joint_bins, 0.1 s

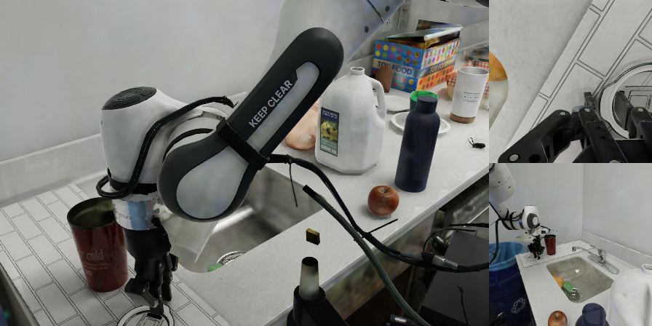R joints 27 32 9 -106 -7 136 21, 523 365 22, -2 -1 -100, -32 95 0, 27. Camera 116 714 550, 50 -72 -47, -82 -57 0

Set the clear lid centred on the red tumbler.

128 128 128 128 128 128 128 80
